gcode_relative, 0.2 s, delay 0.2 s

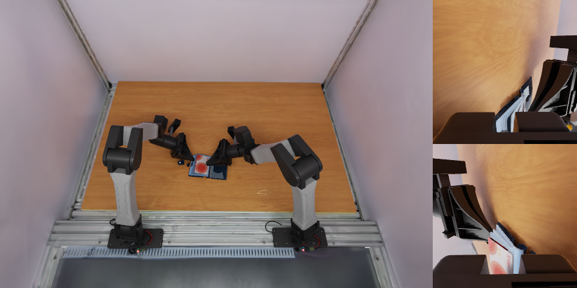R 295 35 29, 9 89 -45, -7 -45 -89, 7. L 323 111 14, -8 -86 -50, -7 -49 87, 0. Camera -141 14 947, 50 -1 -86, -1 -100 1

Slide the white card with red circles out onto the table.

T1 G91 G1 X-0.2 Y-0.1 Z-0.3 A0.0 B0.2 C-0.1 S0.0
